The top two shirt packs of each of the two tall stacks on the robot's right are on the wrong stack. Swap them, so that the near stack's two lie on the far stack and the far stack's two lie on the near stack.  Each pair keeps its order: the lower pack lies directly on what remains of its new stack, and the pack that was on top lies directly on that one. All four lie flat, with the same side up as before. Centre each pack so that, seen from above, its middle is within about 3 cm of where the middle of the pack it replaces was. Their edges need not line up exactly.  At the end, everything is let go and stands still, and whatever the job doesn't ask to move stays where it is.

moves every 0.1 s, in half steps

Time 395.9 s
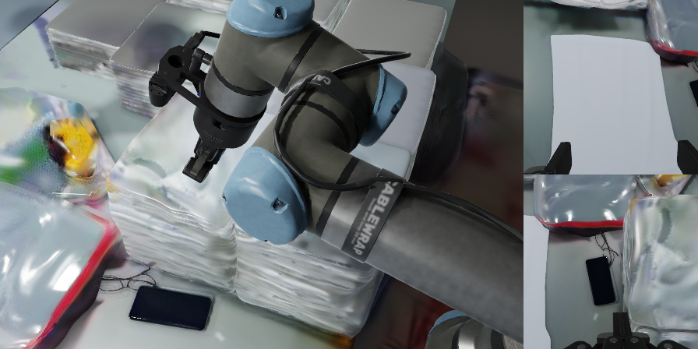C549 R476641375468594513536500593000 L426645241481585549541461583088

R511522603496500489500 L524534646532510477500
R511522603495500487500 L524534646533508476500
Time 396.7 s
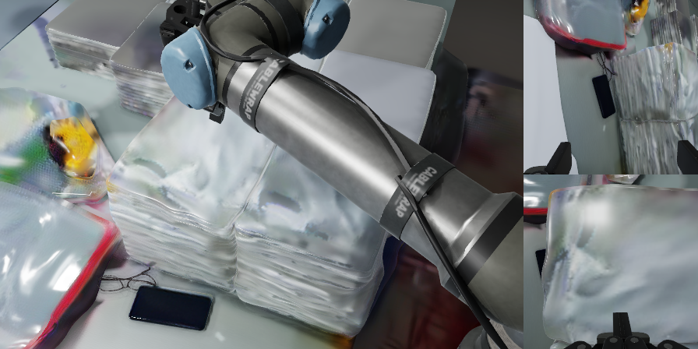C549 R480648412483598507536500593000 L434657293510559580532422554088

R511520603495500487500 L525534643533508476500
R511520603495500487500 L526534645532510477500
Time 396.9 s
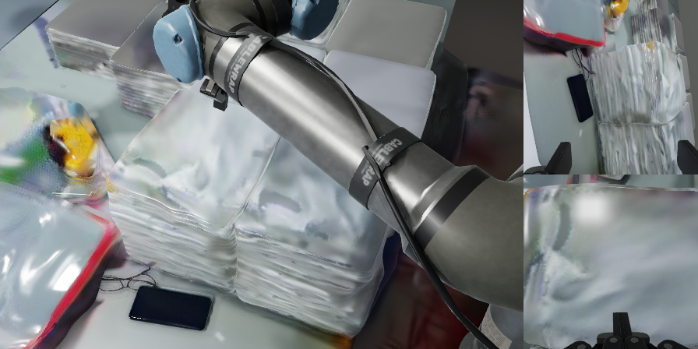C549 R481650421487599505536500593000 L436660307516550585528415544088

R511522603495500487500 L525534643532510477500
R511522603496502489500 L525534643532510477500
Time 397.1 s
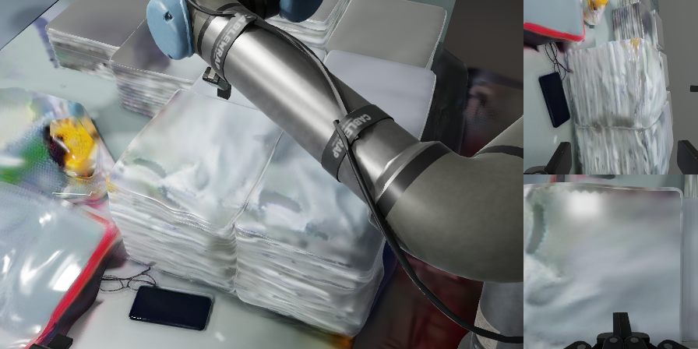C549 R482652431491599503536500593000 L438663319522540589523409535088

R509524604495502487500 L523532644532510477500
R509526604495500487500 L523532644533510476500
